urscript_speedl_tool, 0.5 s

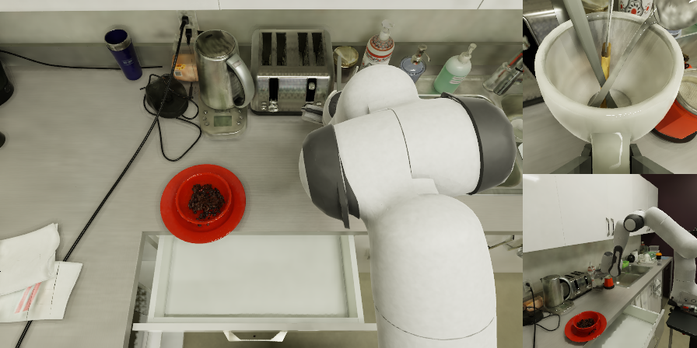R 215 803 564, 16 87 46, 95 0 -32, 7. Camera 1141, -1 89 45, 100 1 0

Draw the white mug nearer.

speedl(in_tool([-0.109, -0.084, -0.022, -0.22, -0.01, 0.36]), a=5)
rq_move(255)
